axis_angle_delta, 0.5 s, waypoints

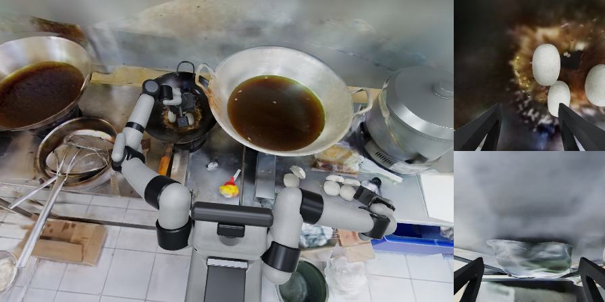R 327 -637 21, 54 -27 -80, 46 89 1, 88. L 569 231 259, 34 -15 -93, -16 96 -22, 52. Camera -177 2 1185, 51 3 -86, 9 -100 1

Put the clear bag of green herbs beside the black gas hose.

right position: 0.2 -0.2 -0.6; rotation: -0.19 0.98 0.06 1.3; gripper: 8.9
left position: 0.0 0.1 -0.1; rotation: -0.04 0.43 -0.90 0.7; gripper: 5.2
